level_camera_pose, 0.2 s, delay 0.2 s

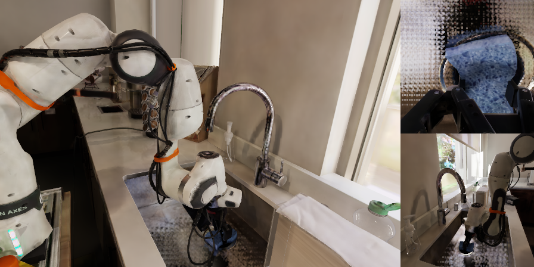R 108 617 690, 20 97 10, -43 0 90, 49. Camera 454, 2 31 95, 100 -5 0
R527654423520597510457500590049

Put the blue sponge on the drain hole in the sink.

R526651422521597509457500590088
